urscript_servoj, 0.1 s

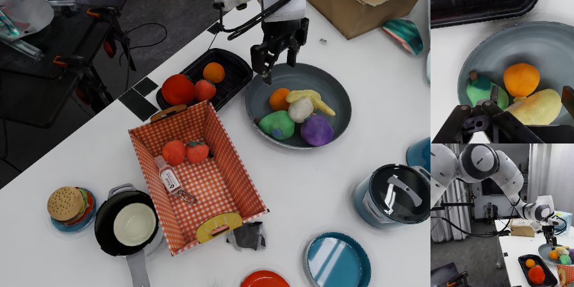R joints -2 40 -6 -95 -3 146 33, 725 -101 101, 17 -12 -98, 59 81 1, 74. Camera 692 -549 577, -12 45 -89, 97 23 -2
servoj([-0.0279, 0.6981, -0.1056, -1.6579, -0.0484, 2.5515, 0.5773])
rq_move(41)

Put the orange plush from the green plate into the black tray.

servoj([-0.0228, 0.7091, -0.1142, -1.6411, -0.0601, 2.5400, 0.5943])
rq_move(40)
